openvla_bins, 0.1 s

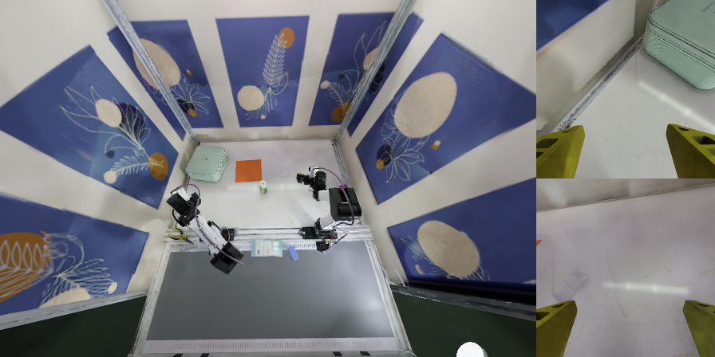R 258 -30 1032, -24 -51 83, 97 -7 23, 93. L -460 122 860, -46 -21 86, 80 -53 30, 68. Camera 942, -2 -50 -86

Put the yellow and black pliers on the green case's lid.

128 128 128 128 128 128 255 124 138 124 126 125 121 188
